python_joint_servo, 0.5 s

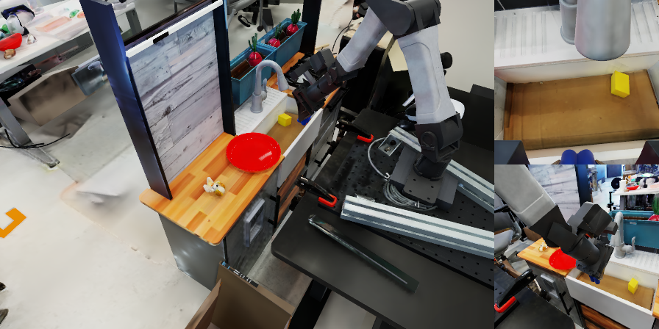R joints -27 130 62 12 -15 -16, 401 -171 167, 59 -2 -80, -9 -99 -5, 32. Camera 90 680 880, 37 -57 -74, -84 -54 0
arm.servo_j([-0.475, 2.275, 1.078, 0.211, -0.260, -0.288])
arm.gripper.move(0.032)

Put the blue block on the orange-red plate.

arm.servo_j([-0.299, 2.162, 0.979, 0.296, -0.161, -0.180])
arm.gripper.move(0.022)
